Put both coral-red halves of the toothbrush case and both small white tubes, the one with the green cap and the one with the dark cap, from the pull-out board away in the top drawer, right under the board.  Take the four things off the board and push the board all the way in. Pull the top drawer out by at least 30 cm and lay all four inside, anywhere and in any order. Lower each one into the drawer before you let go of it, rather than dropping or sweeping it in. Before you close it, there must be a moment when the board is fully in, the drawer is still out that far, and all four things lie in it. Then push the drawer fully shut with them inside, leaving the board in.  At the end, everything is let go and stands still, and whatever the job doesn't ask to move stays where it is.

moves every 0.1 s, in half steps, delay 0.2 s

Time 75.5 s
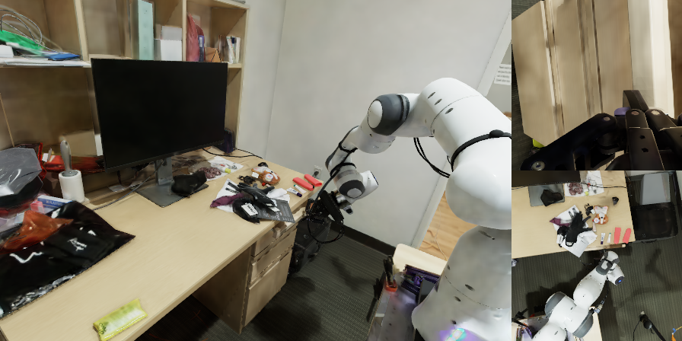C524 R570667513434573517444437553000e606526431

R543518467525510512500
R548530460540516525532
R548540455550520532532
R537548454560522540540
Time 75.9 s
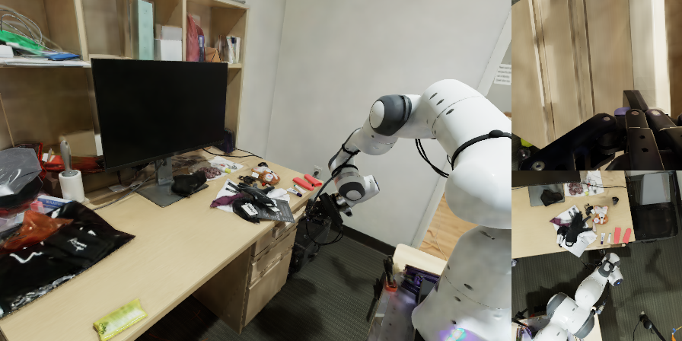C524 R571668513430567526450428548002e611528431

R524554458564522541540e620598496
R515554464558522536540
R509552469552520528540
R505540482535516516540
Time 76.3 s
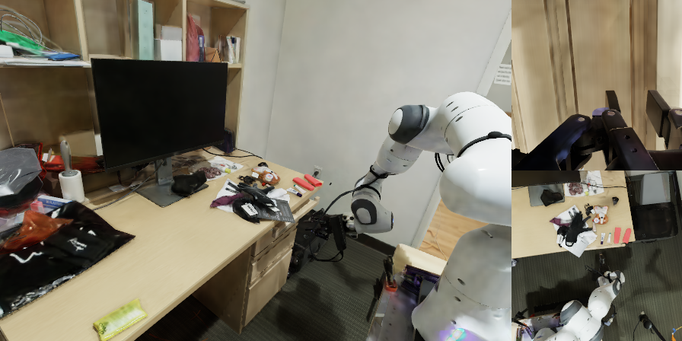C524 R575672509421541546470410530034e624536432

R500530492518512505540
R494522497507506499531
R493514498503504494522
R493512493500502494513
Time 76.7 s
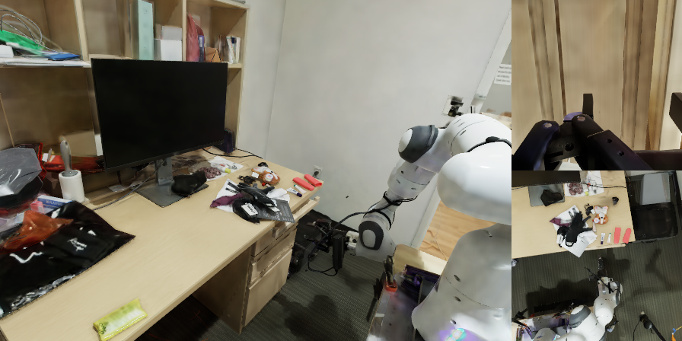C524 R576676507421522557484402514075e633548430

R496518484499502493500
R498520480497502494500
R499518482497502494500
R502514484496500496500
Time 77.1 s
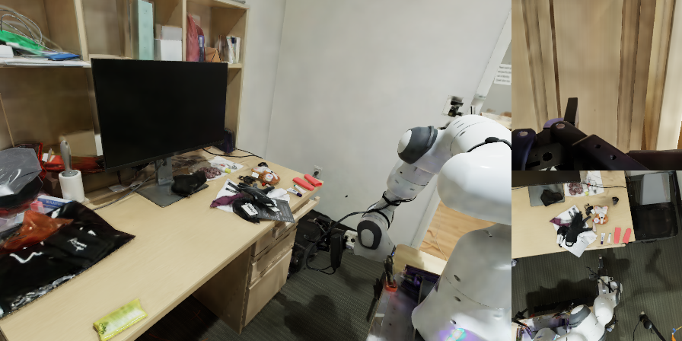C524 R575676508422521558483402513088e633549430

R505508490
R504502496
hold
hold
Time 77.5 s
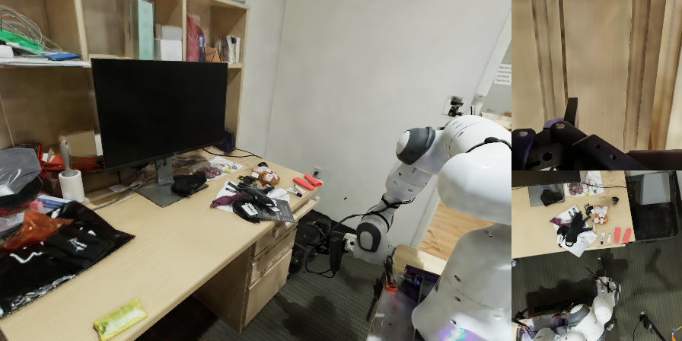C524 R575678506422523558482403514088e632549430

R500496503
R499494501
R499494501
R500496500
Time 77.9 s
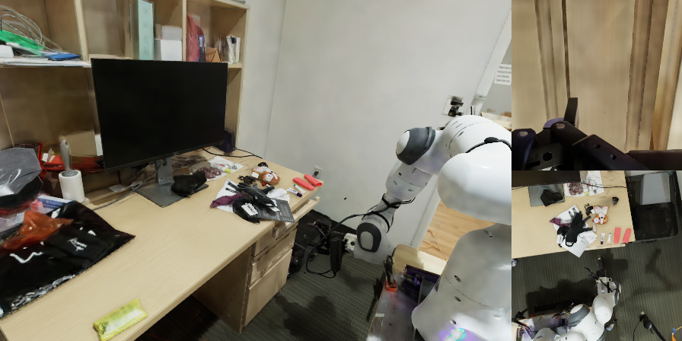C524 R575678506422523558481403514088e632549430

hold
hold
hold
hold
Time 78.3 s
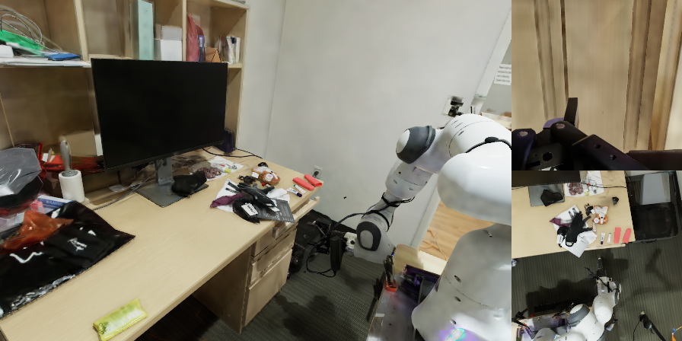C524 R575677506422524558481403514088e632549430

hold
hold
R486500511
R473500520
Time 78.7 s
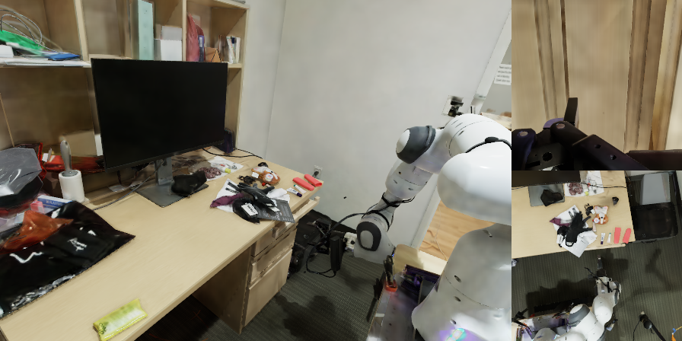C524 R575677506422524558481403515088e632548430

R458500531
R449500543
R439502552
R435506556
R429510562
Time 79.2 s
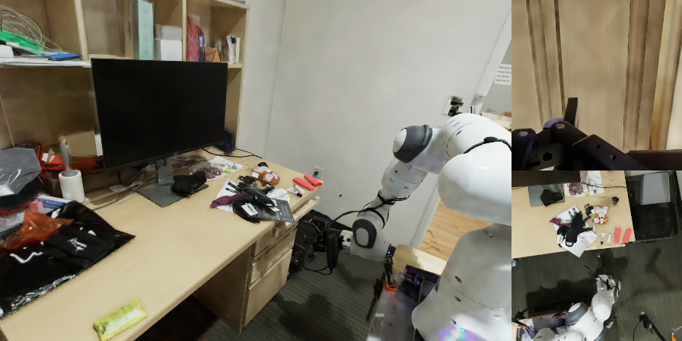C524 R570676509422524557481403515088e629548430

R428514566504504502500
R422516569504504504500e437566491
R416516574506504506500e431574488
R429516562504504504500
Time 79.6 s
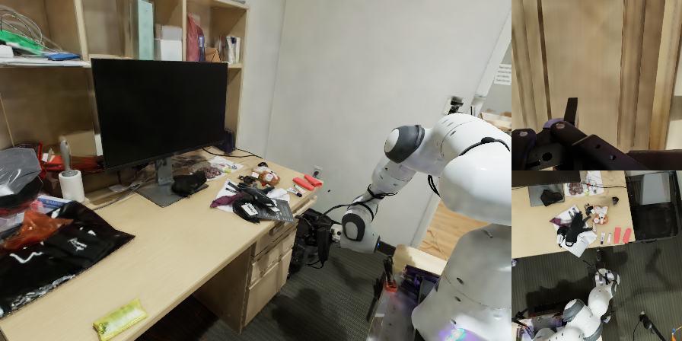C524 R561675516422525557480403515088e622550431

R446516551
R464516537
R474516530
R478518526
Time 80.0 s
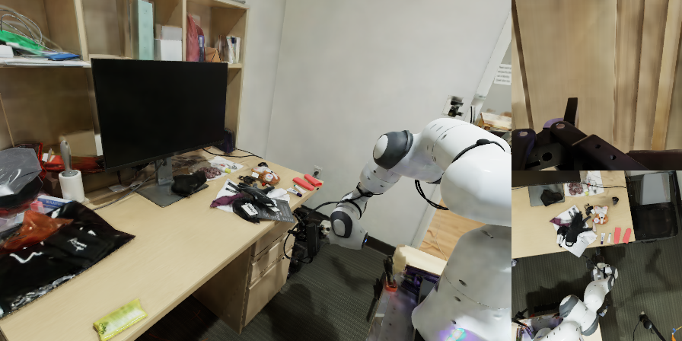C524 R553675522422524558482403515088e616554431

R478516526
R475514526e468540489
R474514528e465538489
R471512528
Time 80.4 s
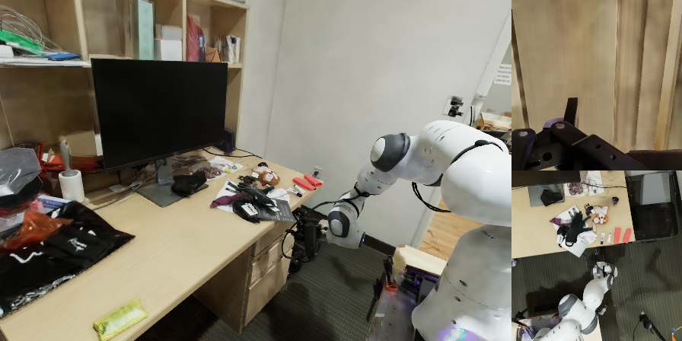C524 R552676523422523558482403515088e614556430

R470510526
R470508526
R471508525
R471506525
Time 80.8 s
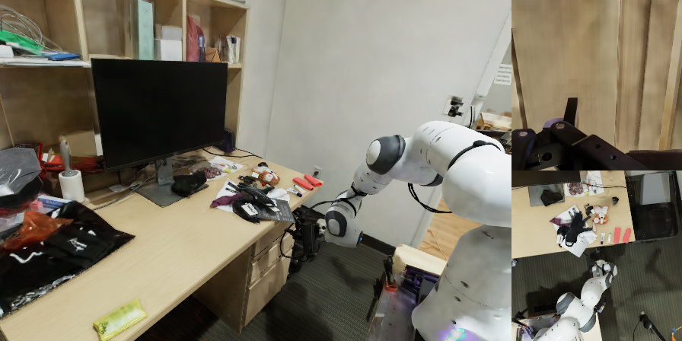C524 R551677524422524558481403515088e612557430

R470506523
R470504523
R468504522e471532489
R468504522e471532489
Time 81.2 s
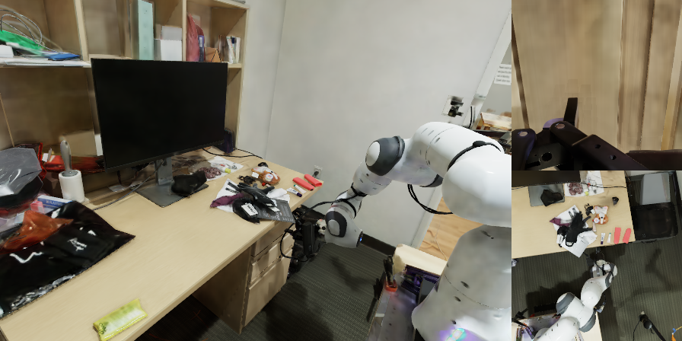C524 R551677525422524558481403515088e612557430

R468502522
R467500520506498503500
R464498520507498504500
R464496520506498506500
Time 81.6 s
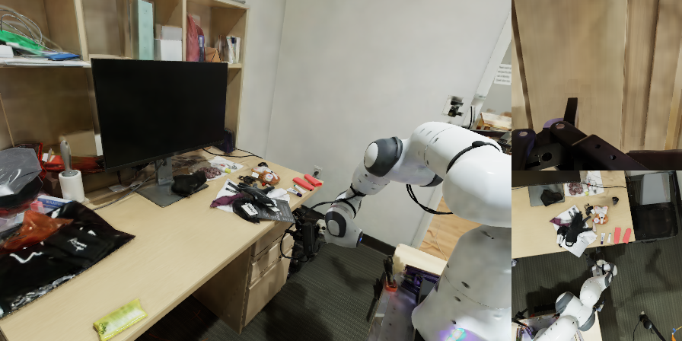C524 R552678525423525558480403516088e611558430

R464496520506500506500
R464496520506500506500
R477498511504500504500
R493500501504498504500
R506500492
R519502482504498502500
R529510487495498491476
R536514494486498480476
R534514507481500471460
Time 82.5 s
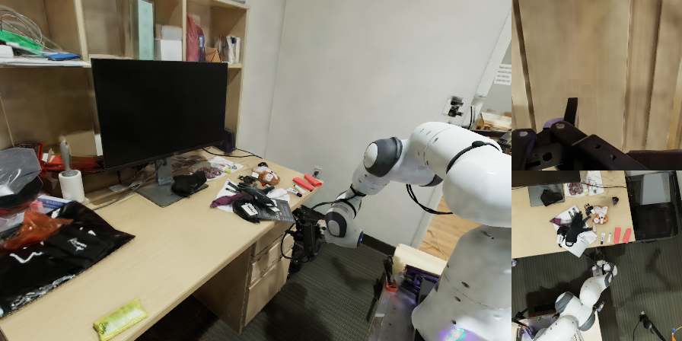C524 R552679524423526558480403517087e611557430

R525514512475498465464
R501510513481496474474
R484508509488494484484
R477512508495494491493
